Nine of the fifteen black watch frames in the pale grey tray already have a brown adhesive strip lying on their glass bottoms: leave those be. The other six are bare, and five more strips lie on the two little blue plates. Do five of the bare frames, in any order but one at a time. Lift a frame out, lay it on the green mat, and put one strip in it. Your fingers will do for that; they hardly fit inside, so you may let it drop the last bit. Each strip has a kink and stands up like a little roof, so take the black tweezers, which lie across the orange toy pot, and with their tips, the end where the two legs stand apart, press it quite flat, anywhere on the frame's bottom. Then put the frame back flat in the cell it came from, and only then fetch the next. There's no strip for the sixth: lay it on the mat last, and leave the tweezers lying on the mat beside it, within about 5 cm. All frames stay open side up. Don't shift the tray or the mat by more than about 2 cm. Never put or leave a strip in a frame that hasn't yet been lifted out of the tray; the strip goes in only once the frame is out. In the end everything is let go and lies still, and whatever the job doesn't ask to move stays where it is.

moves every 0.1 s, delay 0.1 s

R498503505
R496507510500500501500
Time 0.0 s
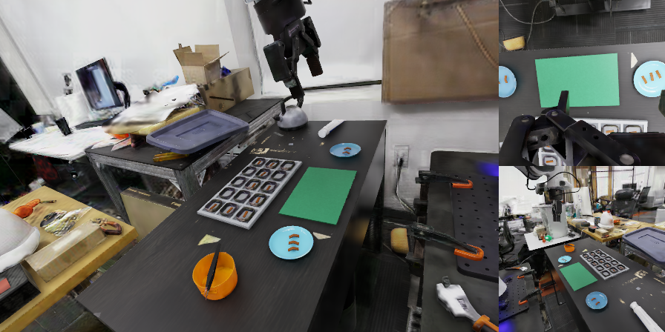C527 R522532376525597503445516418088e613431335

R486517532500500504470
R478525553499499507470
R471538574499498509472
R466546587499498510483
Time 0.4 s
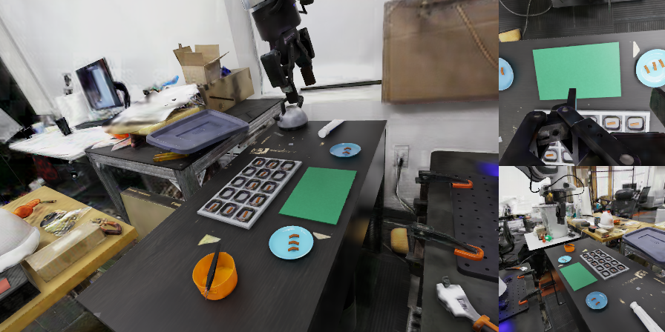C527 R518536383520598502444513418069e610432338

R461555593499497510494
R457561594499497510500
R457567589498496509500
R457571583498497509500
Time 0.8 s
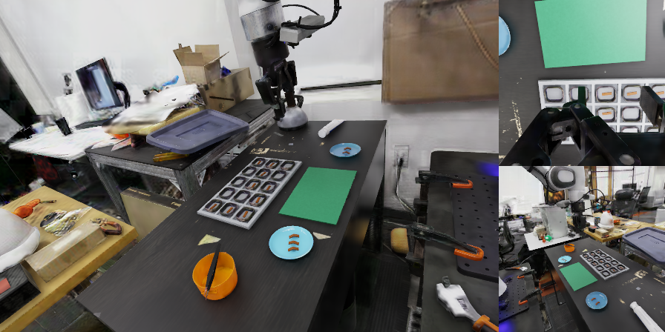C527 R509554412507600502444506417058e595436352

R464573562498497507500
R472573543498498505500
R479570524498498503500
R484566513499499503500
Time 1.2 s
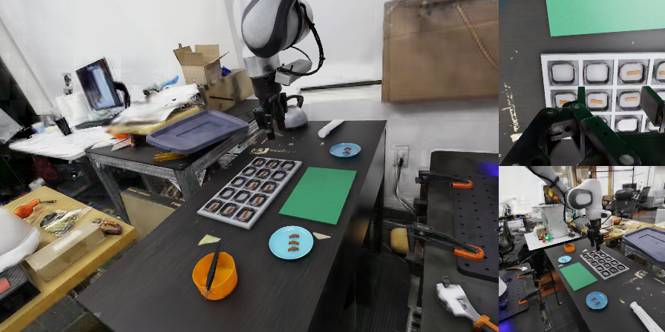C527 R502577426502600500445502416058e580445365

R488559508
R490554507
R492544506
R492538507
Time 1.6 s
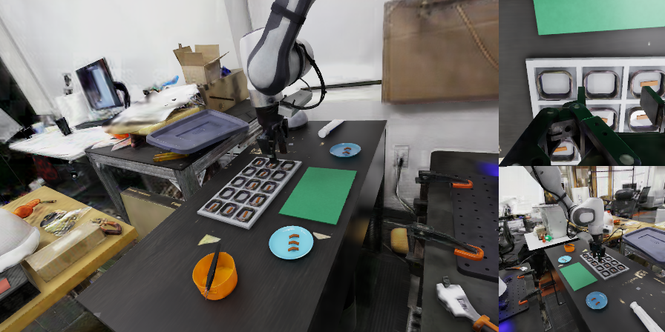C527 R501593427501600500445501416058e573453371

R492527508
R493518508
R493509508
R494503508
